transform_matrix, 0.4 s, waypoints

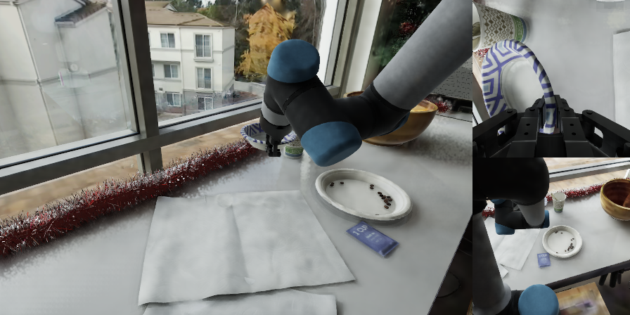R 538 -71 117, 45 -44 -78, -54 56 -63, 10. Camera 157 420 390, 64 -63 -45, -69 -72 3
matrix: -0.709 -0.545 0.449 0.538 -0.706 0.556 -0.440 -0.071 -0.010 -0.628 -0.778 0.117; gripper: 0.010

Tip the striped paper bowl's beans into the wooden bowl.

matrix: -0.708 -0.548 0.446 0.545 -0.707 0.553 -0.441 -0.062 -0.005 -0.627 -0.779 0.033; gripper: 0.009
